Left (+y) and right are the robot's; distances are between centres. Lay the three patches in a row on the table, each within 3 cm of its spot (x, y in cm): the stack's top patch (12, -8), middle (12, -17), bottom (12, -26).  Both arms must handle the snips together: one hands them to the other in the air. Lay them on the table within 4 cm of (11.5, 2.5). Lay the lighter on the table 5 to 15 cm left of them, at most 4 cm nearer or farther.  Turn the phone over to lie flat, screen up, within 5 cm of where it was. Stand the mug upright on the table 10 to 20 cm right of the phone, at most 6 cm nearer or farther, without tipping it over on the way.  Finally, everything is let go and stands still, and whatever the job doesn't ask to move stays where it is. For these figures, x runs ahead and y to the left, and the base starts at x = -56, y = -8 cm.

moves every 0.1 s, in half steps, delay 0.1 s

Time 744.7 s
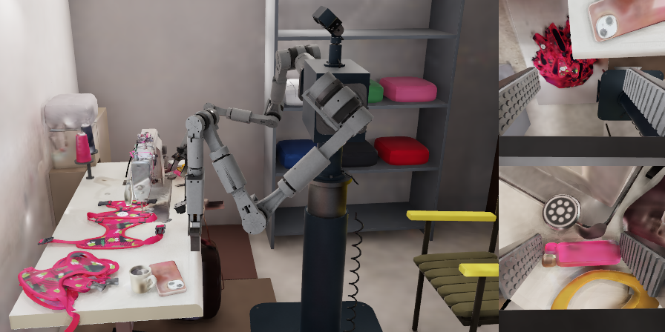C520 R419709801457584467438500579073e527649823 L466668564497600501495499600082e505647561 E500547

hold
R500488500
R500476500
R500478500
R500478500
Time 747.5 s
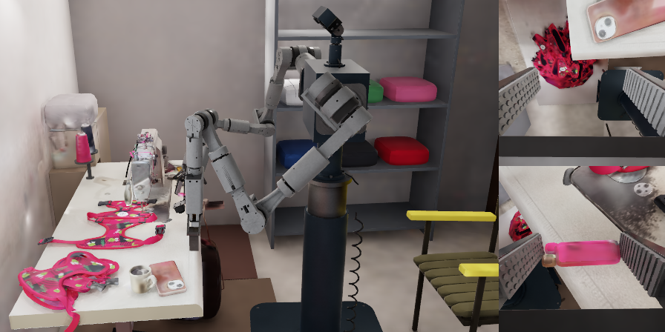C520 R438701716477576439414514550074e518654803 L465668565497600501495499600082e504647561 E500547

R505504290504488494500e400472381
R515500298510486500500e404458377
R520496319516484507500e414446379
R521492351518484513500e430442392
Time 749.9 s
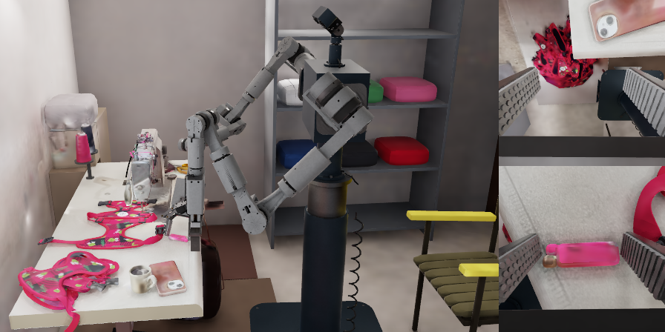C520 R441708647480584449407500536078e487637757 L466668564497600501495499600082e505647561 E500547

R510472500e484486509
R508478502e482484509
R502488502
hold
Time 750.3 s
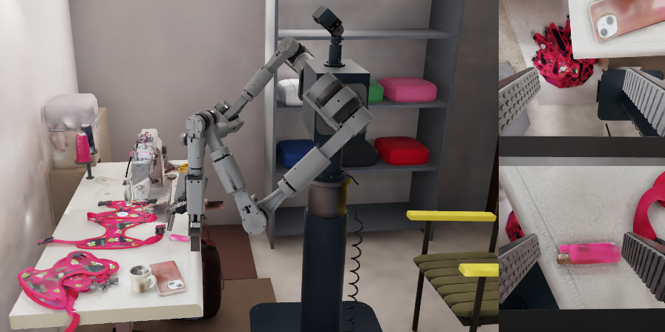C520 R443703647480584449407499536079e485636758 L466668564497600501495499600082e505647561 E500547

hold
hold
R493500514500502500500e498500510
R478504549498510498500e496506542
R460506594498518498500e499512582
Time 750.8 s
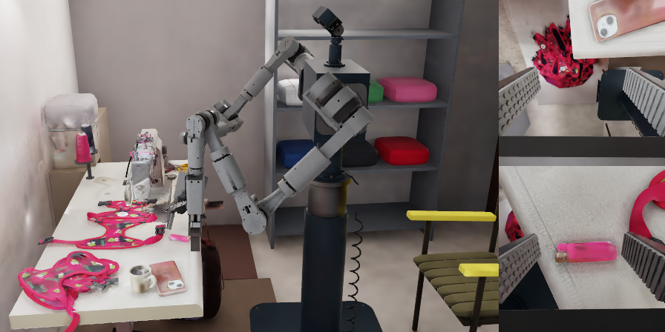C520 R442703649479583449407500538079e485636762 L466668564497600501495499600082e505647561 E500547

R454508636498524498500e503512616
R459508666498528496500e510506645
R474504685500528496500e519494659
R494500690502526498500e529482663
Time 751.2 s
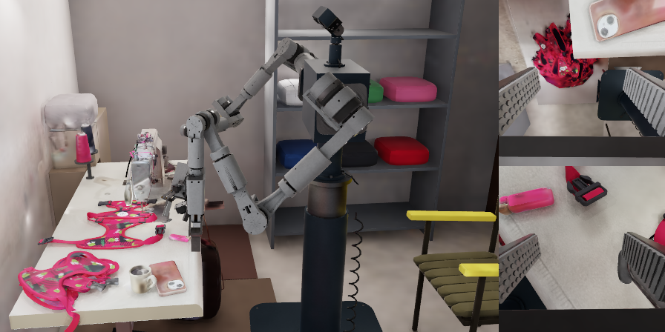C520 R433703684471583452418504557079e487636791 L466668564497600501494499600082e505647561 E500547

R512498681502522498500e537470656
R529494663504516496500e540460640
R538492636506512496500e537456612
R536492600506508498500e529462581
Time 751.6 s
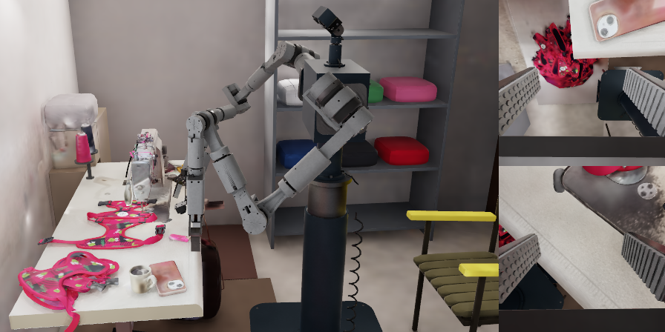C520 R439702718467585458426505567079e494630818 L466668564497600501495499600082e505647561 E500547

R524496557e518476547
R509498522e507490518
R502500506
hold
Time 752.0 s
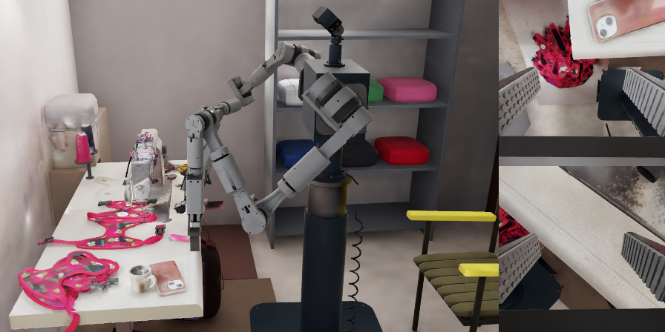C520 R443701726467585460427504569079e497626827 L466668564497600501495499600082e505647561 E500547

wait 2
R497502526500508498500e507494514
R491506592502524498500e530470553
R490508664504538500500e552438594
R500504702508542502500e566410611
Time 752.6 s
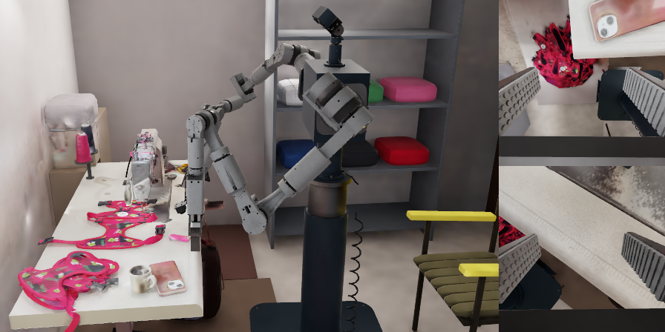C520 R440701743461585466440505580079e502618837 L466668564497600501494499600082e505647561 E500547

R513494697510538500500e562394599
R521486655508528500500e547400572
R518488597506516500500e528432541
R510496538504506500500e511472516
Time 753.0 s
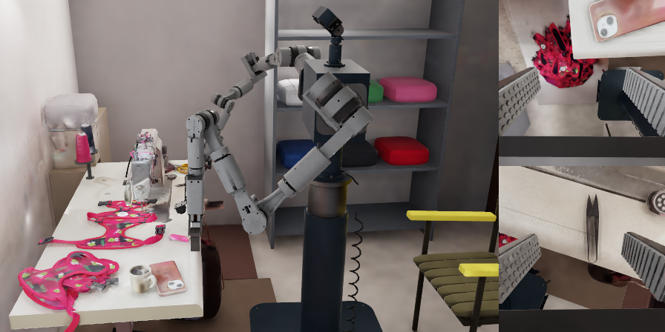C520 R443699774454587479458500591079e512603852 L466668564497600501495499600082e505647561 E500547

R502500508
hold
hold
hold
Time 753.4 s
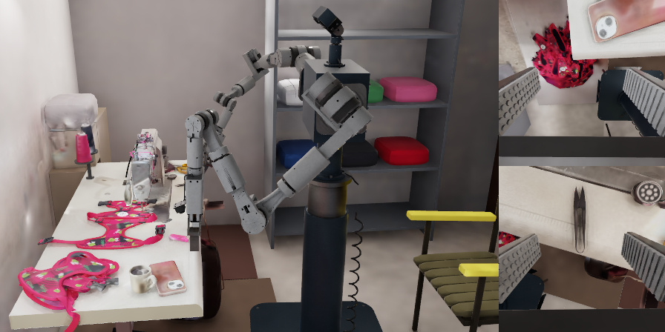C520 R444699777454587481460499592079e514600854 L466668564497600501495499600082e504647561 E500547

R500500500500500500460
R500500500498500500460
R500500500500500500467
R502500500500500500487
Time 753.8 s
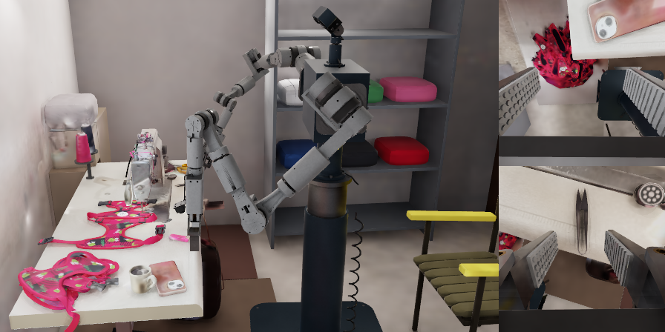C520 R444699777454586480460499592040e514600854 L466668564497600501495499600082e504647561 E500547

R500500498498500500505
hold
hold
hold
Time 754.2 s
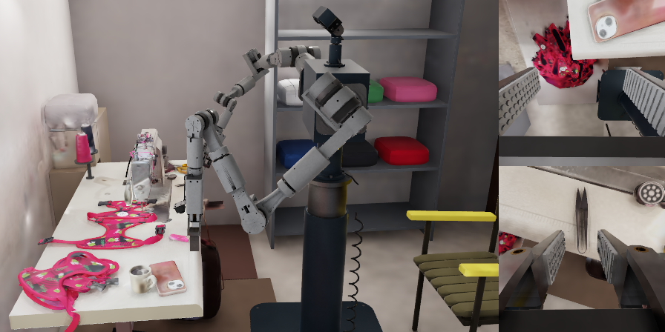C520 R444699777454586480460500592034e514601854 L466668564497600501495499600082e504647561 E500547

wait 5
R494516498e500516494
R486546493e503548484
R488552490e505554480
R496526492e502528488
R500504498
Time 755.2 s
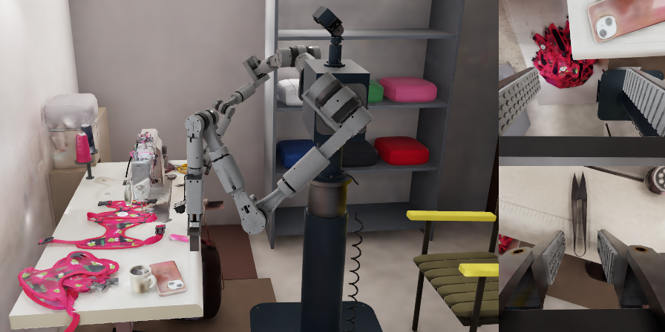C520 R443707776454587481461500592034e515607852 L466668564497600501495499600082e504647561 E500547

hold
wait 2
R498500500500500500495
R498500500500500500495
R500500500500500500491
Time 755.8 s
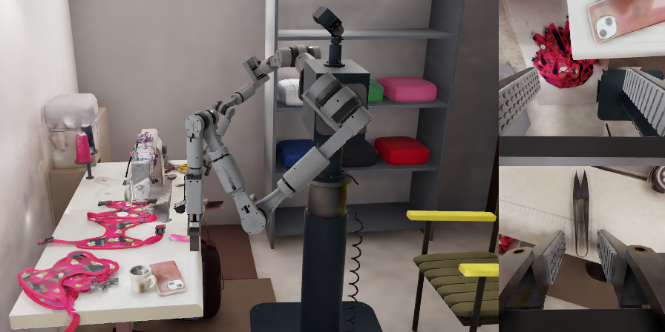C520 R443707776454587480460500592029e515608851 L466668564497600501495499600082e504647561 E500547

R500500498500500500491
R500500500500500500491
R500500500500500500491
R500500500500502500492
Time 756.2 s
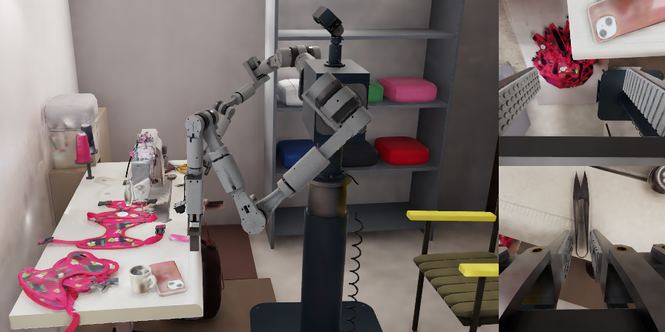C520 R443707776454587480460500592016e515608851 L466668564497600501495499600082e504647561 E500547

R500500500500500500493
R500500500500500500494
R500500500502500500495
R500500498500500500495
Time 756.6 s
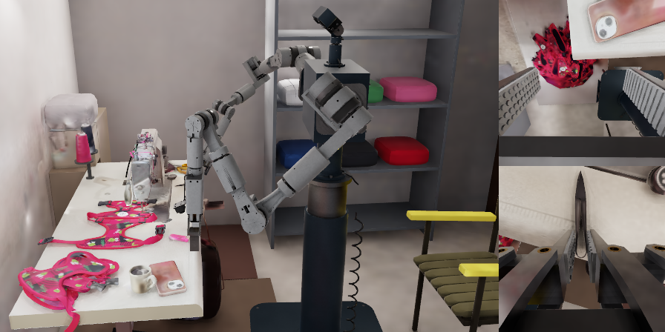C520 R442707776454587481461500592012e515608851 L466668564497600501495499600082e504647561 E500547

R500500500500500500495
R500500502500500500506
hold
hold
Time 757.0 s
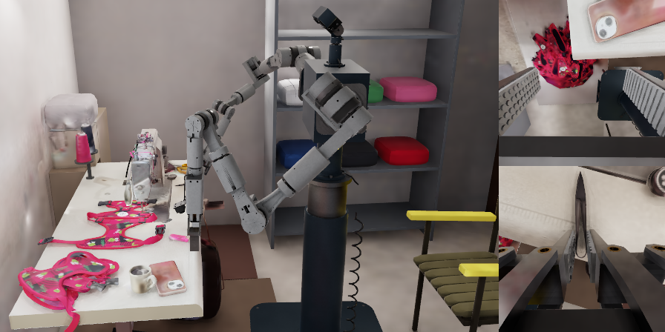C520 R442707776454586480460500592012e515608851 L466668564497600501495499600082e504647561 E500547

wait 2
R500488500
R500476500
R500472500
R498476500
